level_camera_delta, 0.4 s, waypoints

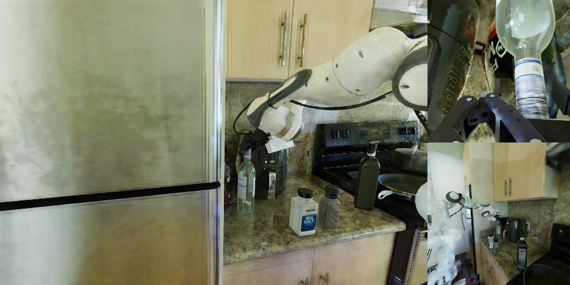R 141 258 958, -40 74 54, -80 0 -60, 61. Camera 530, 0 22 98, 100 0 0

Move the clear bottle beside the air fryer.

R518466476500500500527
